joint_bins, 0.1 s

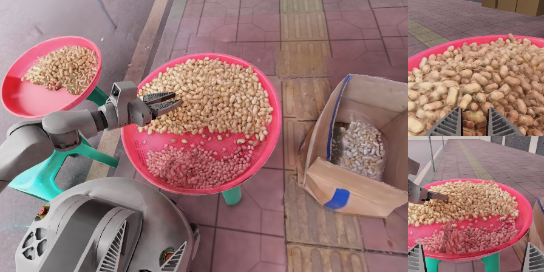R joints -143 4 9 -166 5 -25 6, 352 -261 615, 92 -1 -38, 0 -100 1, 119. L joints 39 -4 29 -67 -9 34 -6, 756 -125 504, 74 -48 -47, -54 -84 0, 30. Camera 385 -423 1054, 41 25 -88, 28 -95 -14

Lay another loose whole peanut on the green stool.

128 128 128 128 128 128 128 253 128 128 128 128 128 128 128 47
